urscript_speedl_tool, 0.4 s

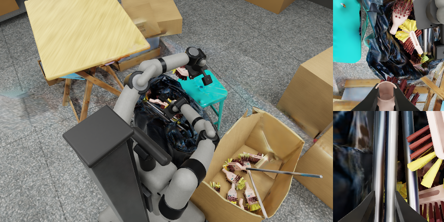R -2 1174 861, -41 87 28, 66 7 75, 20. L 132 908 909, -19 96 19, -82 -5 -57, 13. Camera 1695, 0 80 60, 100 0 0

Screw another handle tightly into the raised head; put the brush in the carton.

speedl(in_tool([-0.007, -0.020, 0.004, 0.07, -0.01, 0.07]), a=5) # right
rq_move(196) # right
speedl(in_tool([0.000, 0.000, 0.000, 0.00, 0.00, 0.00]), a=5) # left
rq_move(230) # left
